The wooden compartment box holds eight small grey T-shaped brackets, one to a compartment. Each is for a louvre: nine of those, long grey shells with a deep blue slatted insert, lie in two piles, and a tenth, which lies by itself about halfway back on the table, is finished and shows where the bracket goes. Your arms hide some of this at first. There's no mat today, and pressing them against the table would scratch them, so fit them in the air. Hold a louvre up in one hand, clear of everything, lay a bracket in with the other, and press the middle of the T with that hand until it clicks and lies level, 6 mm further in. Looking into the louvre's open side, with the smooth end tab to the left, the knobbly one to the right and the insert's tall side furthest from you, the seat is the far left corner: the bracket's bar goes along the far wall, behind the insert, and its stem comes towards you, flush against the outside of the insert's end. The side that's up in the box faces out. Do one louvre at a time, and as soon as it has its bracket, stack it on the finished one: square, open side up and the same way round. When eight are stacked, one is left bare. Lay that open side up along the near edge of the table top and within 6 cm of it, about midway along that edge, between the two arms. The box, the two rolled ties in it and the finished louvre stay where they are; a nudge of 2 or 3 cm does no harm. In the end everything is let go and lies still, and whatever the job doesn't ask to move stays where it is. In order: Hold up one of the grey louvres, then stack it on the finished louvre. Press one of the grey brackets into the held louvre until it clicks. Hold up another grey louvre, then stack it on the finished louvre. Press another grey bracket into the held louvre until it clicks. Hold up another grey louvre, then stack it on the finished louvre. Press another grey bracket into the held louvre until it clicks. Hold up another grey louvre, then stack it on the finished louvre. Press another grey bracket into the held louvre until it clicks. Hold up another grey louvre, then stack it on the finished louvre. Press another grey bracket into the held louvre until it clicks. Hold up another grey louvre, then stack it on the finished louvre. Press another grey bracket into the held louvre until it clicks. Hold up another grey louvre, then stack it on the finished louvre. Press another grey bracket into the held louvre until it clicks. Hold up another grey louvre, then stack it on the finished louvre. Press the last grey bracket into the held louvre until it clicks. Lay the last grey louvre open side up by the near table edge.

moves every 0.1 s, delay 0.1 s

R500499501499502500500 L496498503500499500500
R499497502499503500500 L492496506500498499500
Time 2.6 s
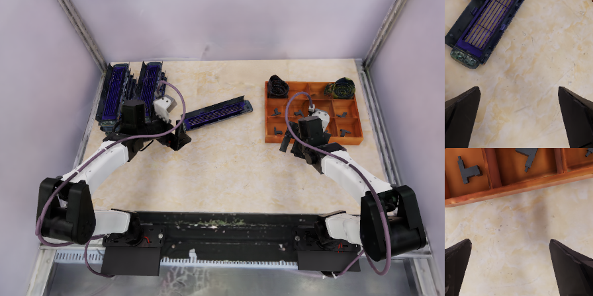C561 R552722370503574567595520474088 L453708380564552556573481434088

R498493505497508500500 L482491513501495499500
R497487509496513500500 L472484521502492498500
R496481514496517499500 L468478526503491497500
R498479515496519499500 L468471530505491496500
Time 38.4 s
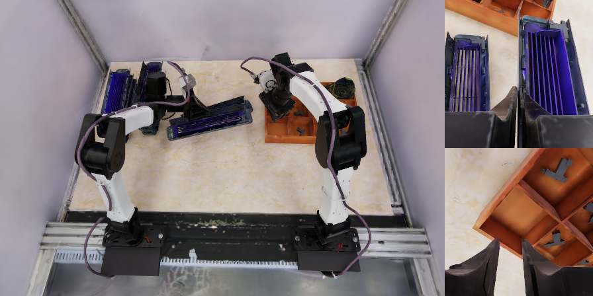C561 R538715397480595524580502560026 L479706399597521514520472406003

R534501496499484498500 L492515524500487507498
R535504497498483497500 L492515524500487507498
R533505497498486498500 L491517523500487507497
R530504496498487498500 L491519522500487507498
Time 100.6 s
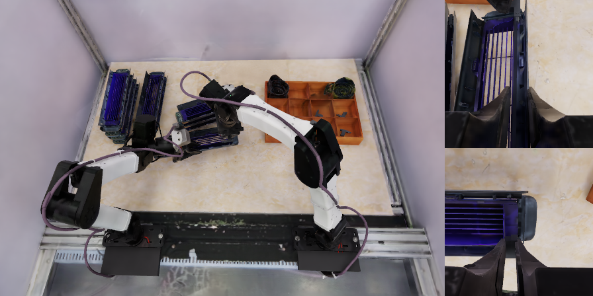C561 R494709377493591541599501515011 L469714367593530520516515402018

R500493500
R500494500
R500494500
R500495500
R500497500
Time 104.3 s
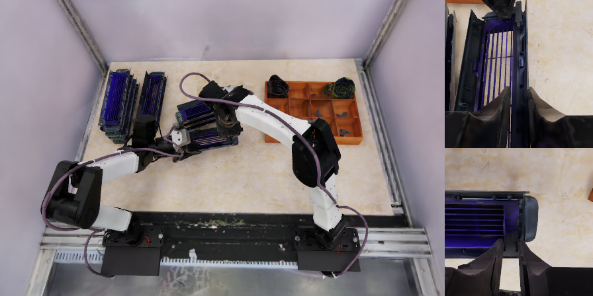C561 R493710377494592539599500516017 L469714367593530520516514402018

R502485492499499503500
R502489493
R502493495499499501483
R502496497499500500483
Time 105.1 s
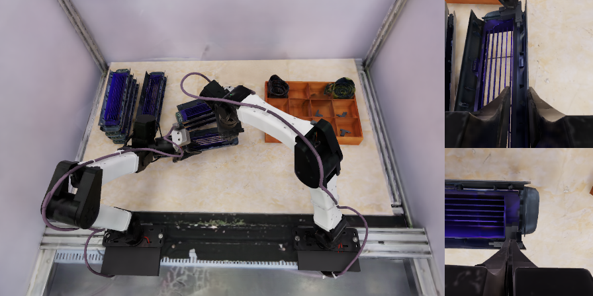C561 R494709375492593536599502516000 L469714367593530520516514402018

R501495500
R501495499
R501495500
R500495500
R500495500
R500495500
R500495500
R500495501
R500495501
R500495501
R499498501
R499502502
R499508502499500499500
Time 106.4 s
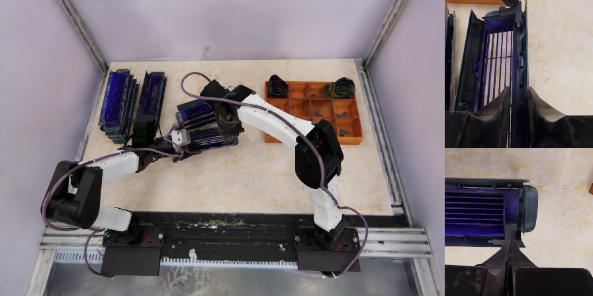C561 R494708374492593537599502516000 L469714367593530520516514402018

R498513502
R498514501498500498500
R498516501497500498500
R498519501497500497500
R497522501496500497500
R497523501496500497500
R497525500495499497500
R497525500495499497500
R497522500496499497500
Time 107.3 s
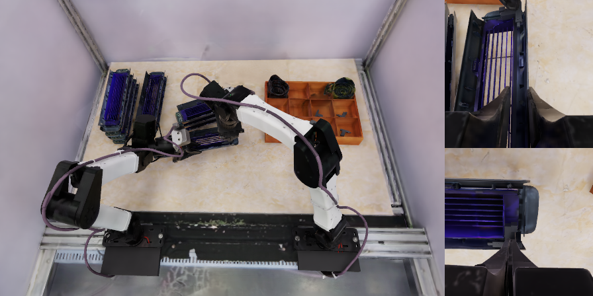C561 R494710374493593536599501516000 L469714367593530520516515402018

R497522500496499497500
R497521500496499497500
R497521500496499497500
R497521500496499498500
R497521500496499498500
R498519500496499498500
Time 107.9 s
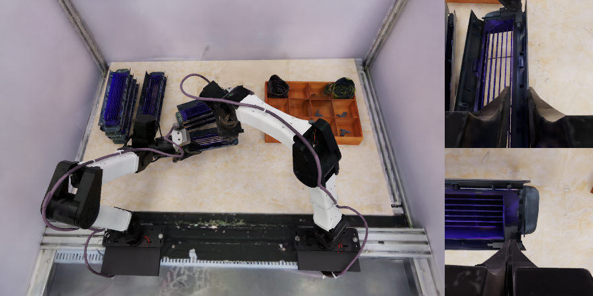C561 R494711375494594535599501516000 L469715367593531520516514402018

R498514500497499498500
R499507500 L501498500
R500503500 L502495501503502498490
R501502499 L503495501503502497490
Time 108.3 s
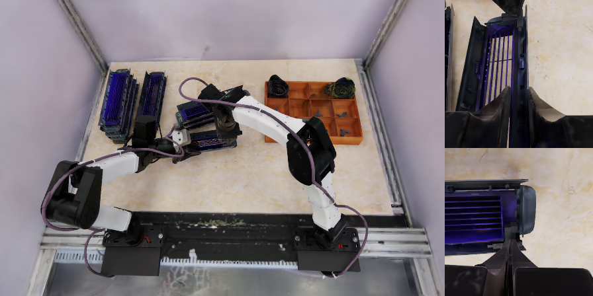C561 R493715375495594532599500517000 L469716367592533521517512402018

L503495501503502497490
R501502499 L503495501503502498490
L503495501503502498490
L503495501502502498490
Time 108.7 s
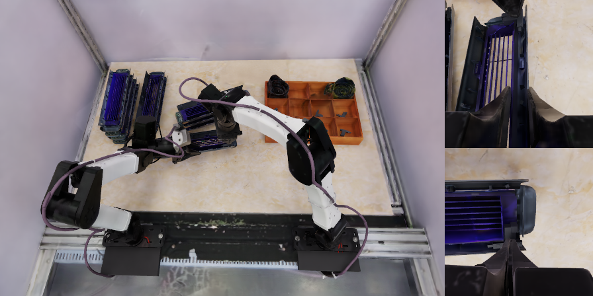C561 R493715375495594532599500517000 L469716367592532521517513402018

L503495501502502498490
R501502499 L502496500502502498490
L502496500
R500502499 L502496500
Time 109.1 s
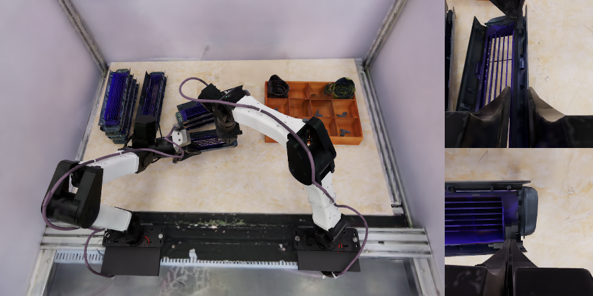C561 R493715375495594533599499517000 L469716367593531521517514402018

L501496499
L501496499
L501496499
L501497499
L501497499
L501497499
L501497500
L502497500
R501503499 L502497500
R501505500 L502497500
R501507500499501498500 L502497500
R501509500 L501497500
R501509500 L501497500
R501508500 L501496501
R501508500 L502496501
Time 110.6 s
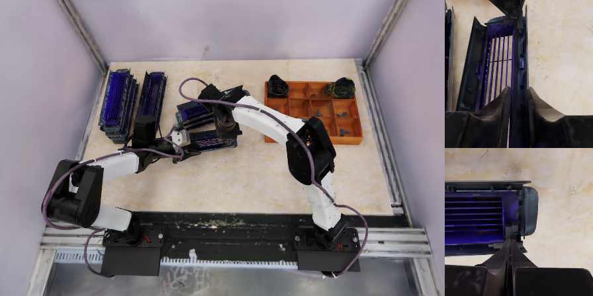C561 R493715375495595532599500517000 L469716367593531520517513402018

R501508500 L502496501
R501508500 L501496501
R501508500 L501496501
R501508500 L501496501
R501508500 L502496500
R501508500 L501496501
R501508500 L501496501
R501508500 L501496501
R501508500 L501496501
R501508500 L501496501
R501510500 L501496501
R501512500499500497500 L502496501
R502514500498501497500 L501496500
R502516500498501497500 L501496501
R502515500498501497500 L501496501
R503514500498501496500 L502495501
R503514500498501496500 L502495502
R503513500498501496500 L502495502
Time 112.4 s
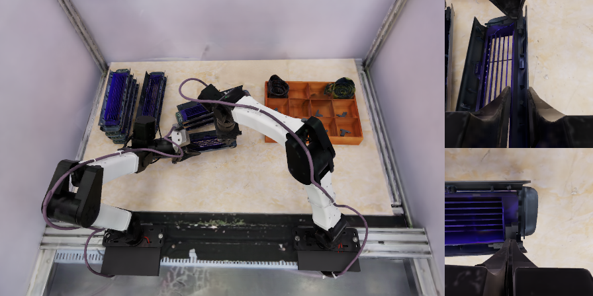C561 R492716375494595531599500517000 L468716367593532520517512402018

R504513499499501496500 L502495501
R504513499499501496500 L502495501
R504513499499501496500 L502495501
R504513499499501496500 L502495502
R504513499499501496500 L502495501
R504513499499501496500 L502495501
R504513499499501496500 L502495502
R504513499499501496500 L502495502
R504513499499501496500 L502495501
R504509499499501497500 L502495502
R504506500500501497500 L502495502
R505496500502501499500 L502495501
R505485500504501501500 L502495502
R506473500505501502500 L502495502
R506460501507501503500 L502495502
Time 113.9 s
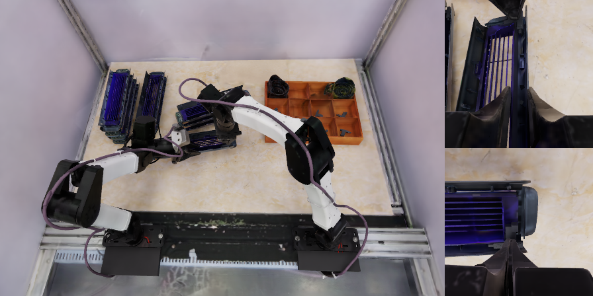C561 R493715375494595532599500517000 L468716367593531520517513402018

R506455502506502503500 L501497501
R505451503506502503500 L499502501
R510456506504507503500 L497508501497497503490
R515462508503511503500 L496515499494496504490
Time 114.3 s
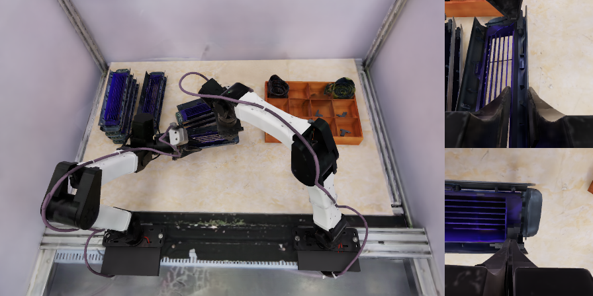C561 R494707375495594534599499516000 L470710368595524518513521403018

R525469513502519504500 L494519498492495506490
R533475517502525503500 L492521498491494506490
R542480520502529502526 L490519499490493507490
R545482520502531502526 L489514500490492507490
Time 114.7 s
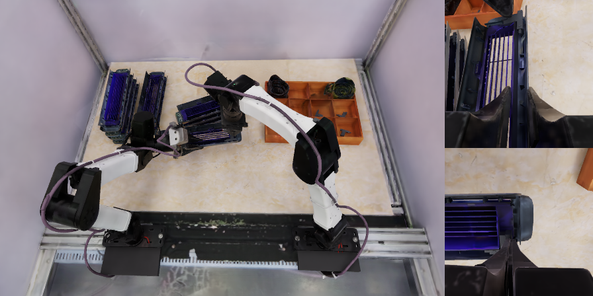C561 R499705377498595532600501502002 L472708368596522516511523403018

R545484520503531501522 L489510502490491507490
R545485519503531501500 L488511501488490508490
R548488518502531499500 L488508503489490508490
R551490517502532498500 L488502506491490508490
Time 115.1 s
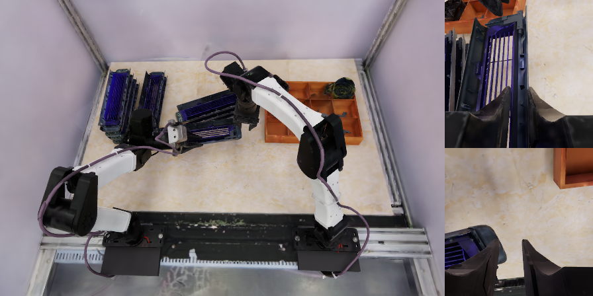C561 R510705383505596529597503475026 L472703368596521517511525404018

R551492516502532498500 L488503509490489508490
R548494516502531498500 L486514509486489509490
R548496515501531498500 L485523511483488509490
R548497515500531498500 L485525514483488509490
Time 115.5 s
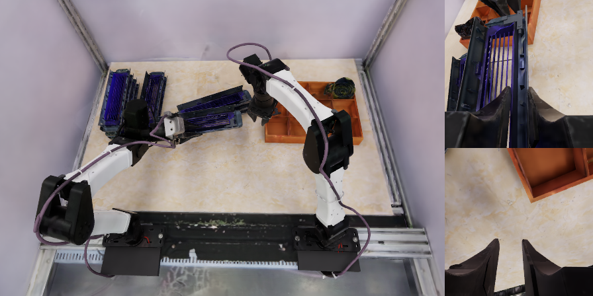C561 R522706388511596525585503448026 L472691372597518519512532406018

R548497515500531498500 L484526519483488509490
R547495515501531498500 L485528524483488509490
R545491516502531499500 L484533531482487509490
R544488518503531499500 L483537535481487509490
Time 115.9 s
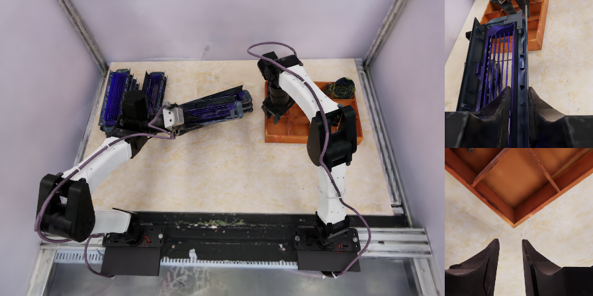C561 R535711393518597516567500426026 L473685376597517519513534407018

R544487518504531499500 L483539541481486509490
R544488517503530499500 L483539547482486508490
R542489514503529500500 L483540550483486508490
R540488514503528500500 L483543551483486508490
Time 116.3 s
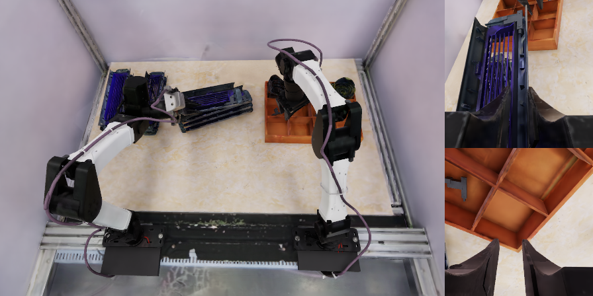C561 R549714399521597509540500408026 L473683390596517522516533407018

R531487509503522500500 L483544541483487508490
R529486510503522500500 L483544541484487508490
R530487510503523500500 L482545543484487507490
R526486509503520500500 L482545539484487507490
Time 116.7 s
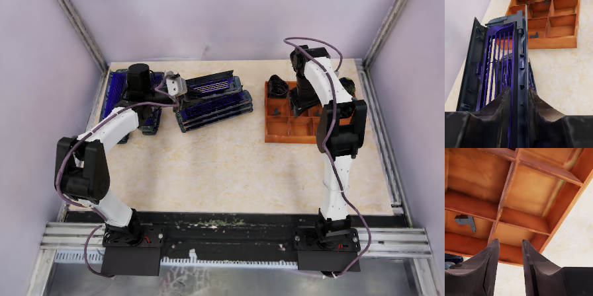C561 R556715402521598505522500402026 L473683400596517524518533407018

R532487509502522500500 L481548541483486507490
R534488509502524501500 L482548543483486507490
R527485507502520500500 L483545537484486507490
R530487506502522501500 L481547538483486507490
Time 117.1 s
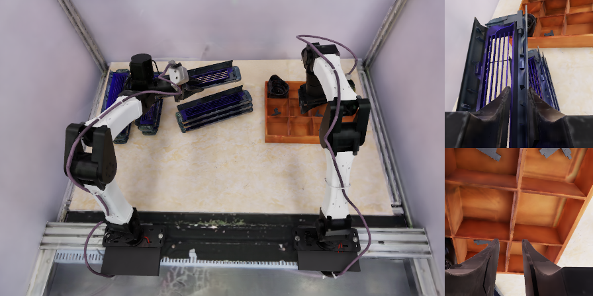C561 R564717406520598501502500400026 L474684412595516526519534408018

R531488507502523501500 L480549537482485507490
R524486506502519500500 L480548533482485507490
R527488505502520500500 L479551530482485507490
R525487503501519500500 L478553525481485507490
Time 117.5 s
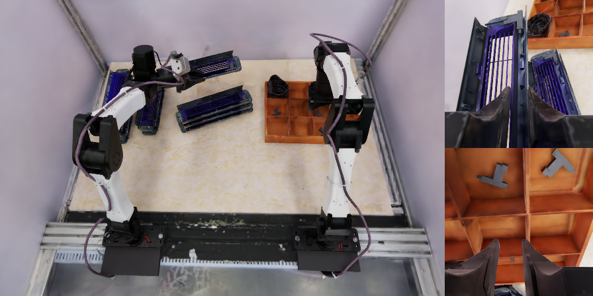C561 R572719409518598497483500401026 L474684420595515527521535409018

R523486503501518500500 L479551526481485507490
R523486503501516499500 L478552527481485507490
R520487500501514499500 L478552525481485508490
R517487498500512499500 L478553523481485508490
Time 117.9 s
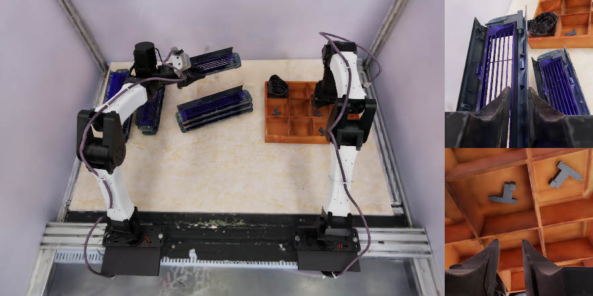C561 R578721412516599495468500405026 L474684425595515528521535409018

R512484498501509499500 L478553518481485508490
R511485498501507499500 L478554517481485508490
R510486496500506499500 L477555518481485508490
R510486497500506499500 L477555519481485508490
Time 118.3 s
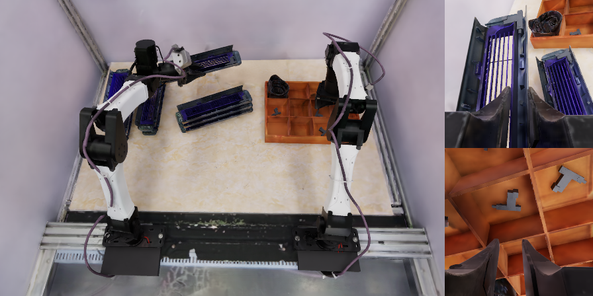C561 R580722412515599493462499408026 L474685428595515528521535409018

R510488497499505498500 L477557517481485508490
R509489496499504498500 L477559514481485508490
R507487494499503498500 L477557513481485508490
R507484494500503498500 L477555512482485508490
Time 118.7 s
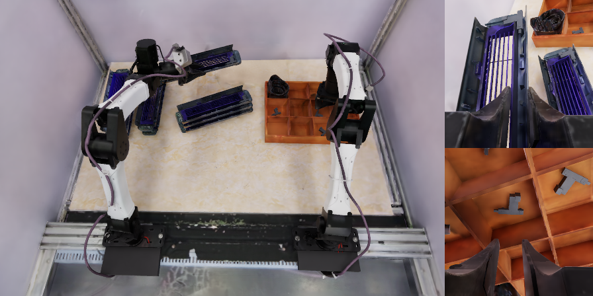C561 R580724413514599491460498409026 L474686429595515528522535409018

R507482494501502498500 L477554512482485508490
R507482495501502498500 L477553512482485508490
R507482495501502498500 L477553512482485507490
R507482495501502498500 L477553512482485508490
R507482496501502498500 L479551510483486507490
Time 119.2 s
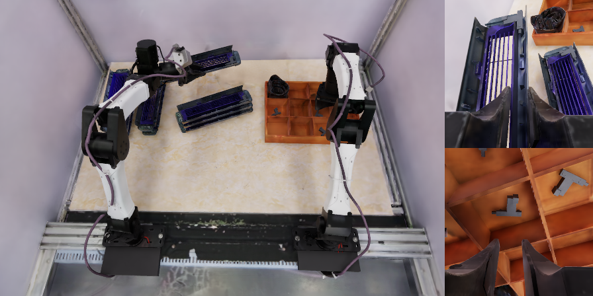C561 R580724412514598490459496409026 L474688430594516529523534409018

R506483498502502498500 L483542506485488507490
R504485499502501498500 L489530501488491505490
R502490499 L494518499492494504490
R502491500 L497510499495496503490
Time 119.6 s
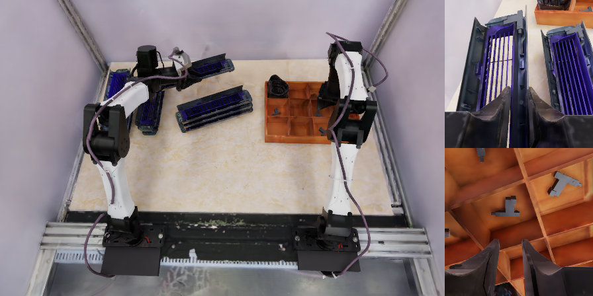C561 R582722411514598489458496410026 L469698432590524535530524408018

R502491502503500498500 L499505500498498502490
R501493502
R501497502 L501497500
R500502501 L501497500
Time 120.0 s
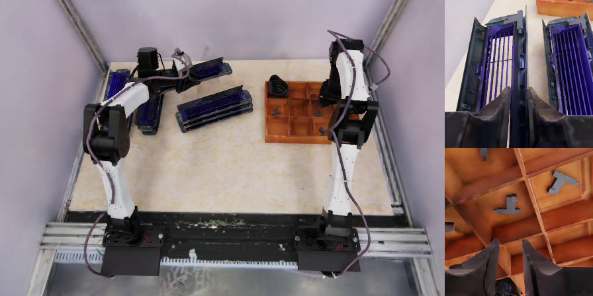C561 R582719411516598491457499410026 L468700432588528537532521408018

R499507501 L501496500
R499508501 L501496500
R499507501 L501497500
R499506501 L501496500
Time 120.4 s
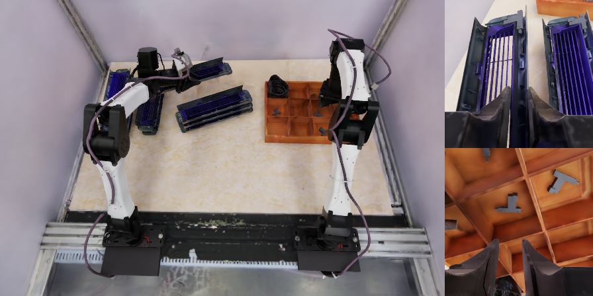C561 R582718411516598492457499410026 L468700432588528538532521408018

R499505500 L501497500
R499503500 L501497500
R499503500 L501497500
R499503499 L501497500
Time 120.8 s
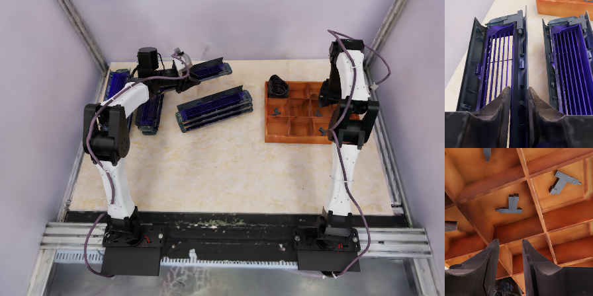C561 R582719412516598492457500410026 L468700432588528538532521408018

R499503499 L501497500
R500504499499500500505 L504497497
R501504499499500499505 L506497494
R503509498 L512498486
R504515497499501497500 L519497479
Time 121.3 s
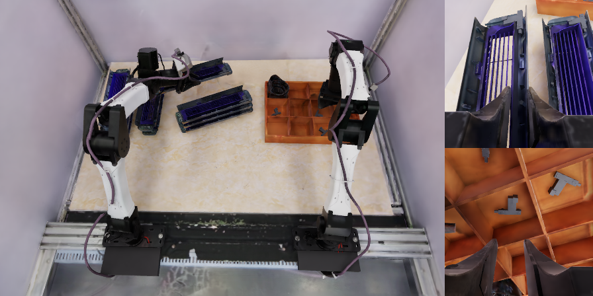C561 R582720411516598491457499410030 L468701432588528537532521408018

R506517496500501496500 L528492471
R507512500503501494500 L534482469505500499490
R508503503505501494500 L529476475507498498490
R508502505506501494500 L527478477508497498490
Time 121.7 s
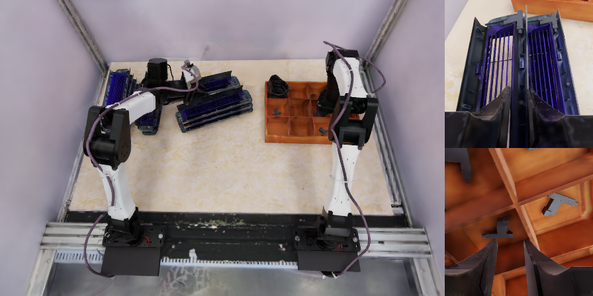C561 R583730408518597485456495410030 L476706421590530532528517406018

R507505504504501495500 L523483480507496498490
R506505503503501496500 L516487486505495499490
R504507502501500497500 L514492491504495499490
R503509501499500498500 L510495496505495498490
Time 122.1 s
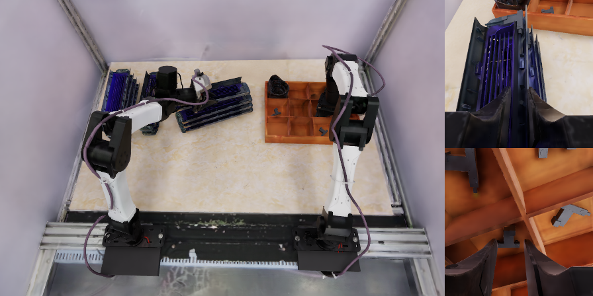C561 R585733409522597488455499411030 L484706413590529532527520406018

R502508500 L505494499505495498490
R502508500 L503497501504496498490
R501509500 L502495504505496498490
R501511500 L501497505505496499490
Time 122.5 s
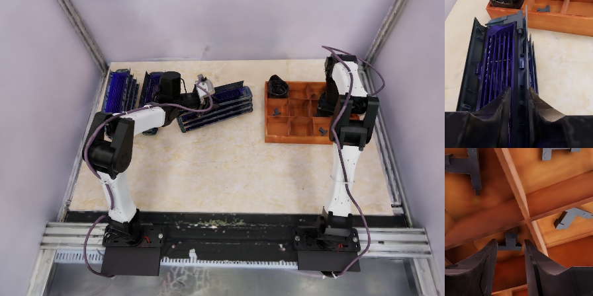C561 R585733409523597489455500411030 L486709411590529533528520406018

R501511499 L501502504503497499490
R501512499 L501504503502497499490
R501512498497500500500 L502504503502497499490
R501512498497500500500 L502508503501497500490
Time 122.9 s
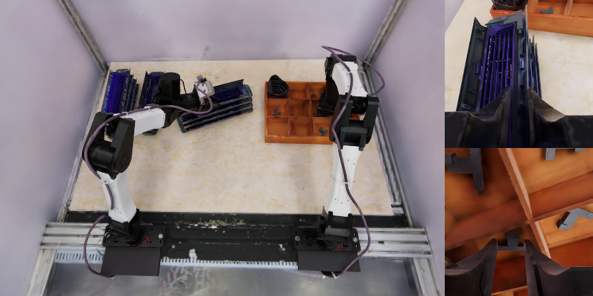C561 R586733410523597490455501411030 L486708411590527534529523407018

R501511498497500500500 L502510503
R500511498497500500500 L502512503
R500510498 L501512503
R500510498 L501510502499497500490
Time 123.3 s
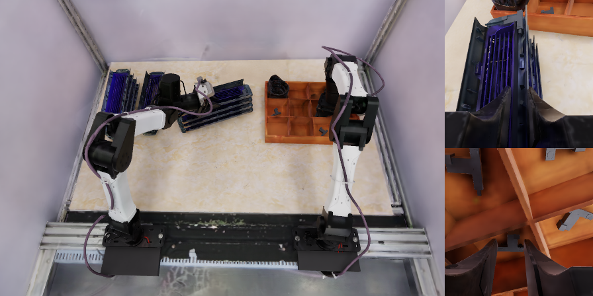C561 R585734410523597489455501411030 L486709411590526535529524407018

R500509498 L501508503
R500505498 L501506503
R500502497 L501506503
R500501497 L501507502
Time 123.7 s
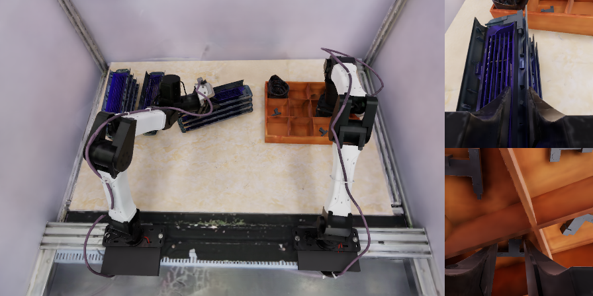C561 R586736410523597489455500411030 L486710412590526535529524407018

R500501497 L501507502
R500501497 L501504501
R499500497
R499499497
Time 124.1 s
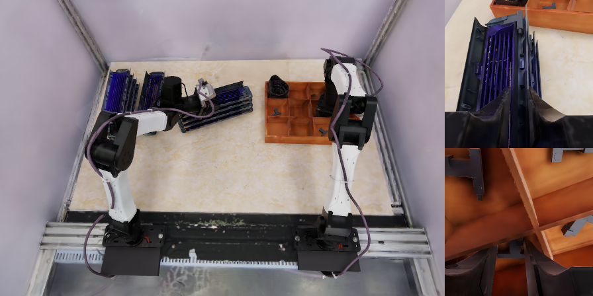C561 R586736410523597488455500411030 L486712412589527536531523408018

R499499497
R500499497
R500499497
R500499497
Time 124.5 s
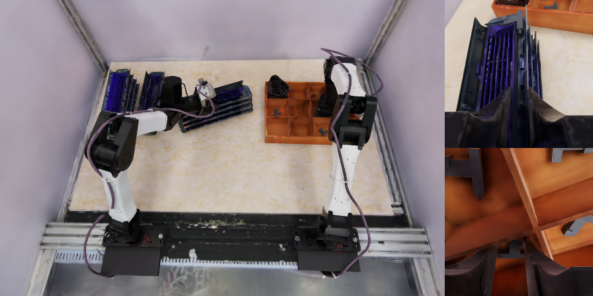C561 R586736410523597488455499411030 L486712412589527537531523408018

hold
hold
hold
L500497500501500500514
L500495500501500500506
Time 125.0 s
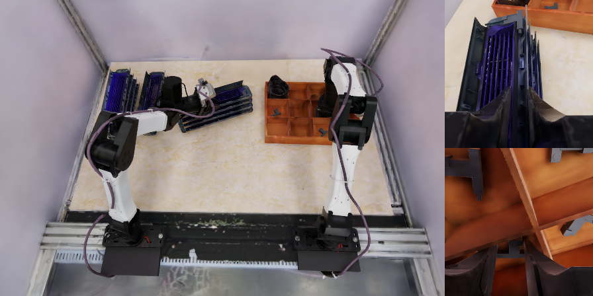C561 R586736410523596487455499411030 L486712412589527537531523408018

L500496500500500500521
L500498499499500501512
L499499498499500501511
L499499498
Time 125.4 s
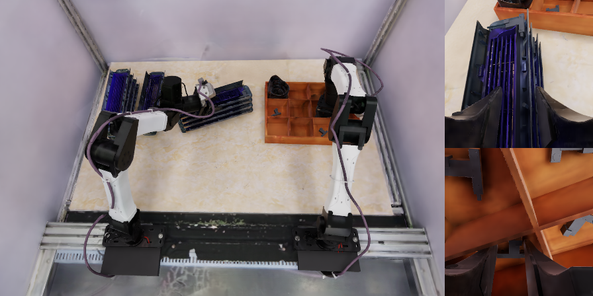C561 R586736410523596487455499411030 L486711412589526537532524408038

L499499498
L499499498
L499495498
L499491498
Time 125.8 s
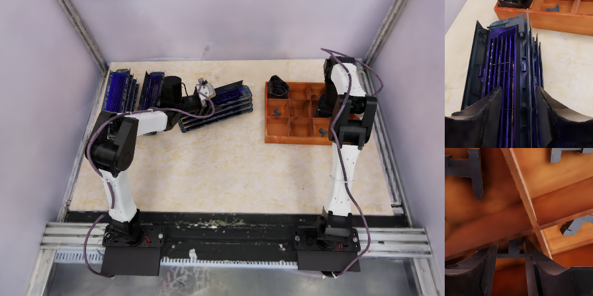C561 R586736409523596487455499411030 L486711412589526537531524408038

L499480499
L499471500
L491466505500496500500
L484466508500492500500
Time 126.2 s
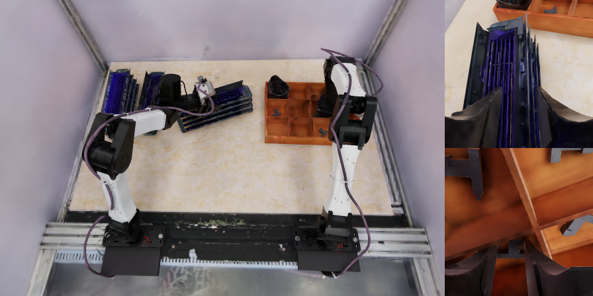C561 R586736409523596487455499411030 L486707412589527537531523408038

L471473512499486500500
L461479516498481500500
L462487515497483500500
L458494515495480500500
